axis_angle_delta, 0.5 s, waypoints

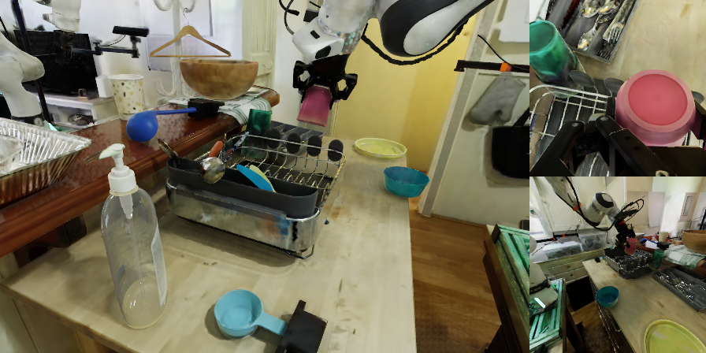R 576 -113 243, 27 -50 -82, -96 -25 -16, 62. Camera 388 611 396, 36 -82 -44, -91 -42 4

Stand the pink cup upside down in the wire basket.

position: 1.8 4.0 -1.7; rotation: -0.96 0.09 0.28 16.9; gripper: 2.1
